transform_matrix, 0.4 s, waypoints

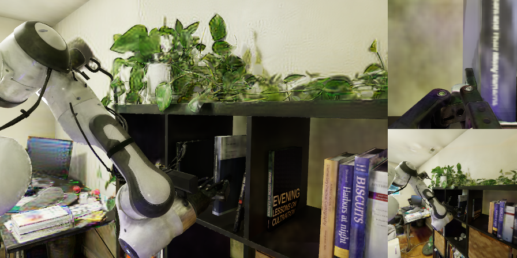R 652 25 144, 94 -6 33, -7 -100 0, 26. Camera 23 -448 346, 72 69 -7, 70 -72 1
matrix: -0.330 -0.069 0.942 0.652 0.027 -0.998 -0.063 0.025 0.944 0.005 0.331 0.144; gripper: 0.026

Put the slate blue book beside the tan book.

matrix: -0.441 -0.025 0.897 0.475 0.012 -1.000 -0.022 0.023 0.898 0.001 0.441 0.144; gripper: 0.000
